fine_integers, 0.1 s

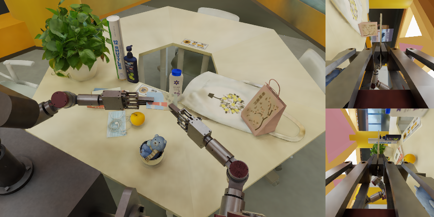R 482 -67 235, 44 90 0, 1 0 -100, 2. L 478 36 235, 43 -90 0, -1 0 100, 2. Camera -93 -320 897, 61 32 -73, 46 -89 0
48236,-6682,23495,-15405,3493,-3618,194,47758,3552,23491,15406,3463,3569,194

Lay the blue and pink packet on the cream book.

48193,-6789,23509,-15405,3442,-3543,3192,47758,3552,23491,15416,3445,3562,0
